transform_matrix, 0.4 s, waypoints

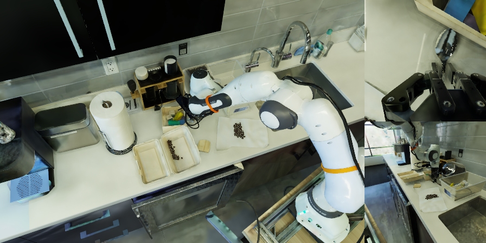R 693 97 16, -1 -1 -100, 100 -6 -1, 24. Camera 74 634 1188, 46 -32 -83, -58 -82 0
matrix: 0.061 0.998 -0.006 0.693 0.998 -0.061 -0.006 0.097 -0.006 -0.006 -1.000 0.016; gripper: 0.024

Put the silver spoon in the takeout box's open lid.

matrix: 0.061 0.998 -0.004 0.696 0.998 -0.061 -0.010 0.098 -0.011 -0.004 -1.000 0.015
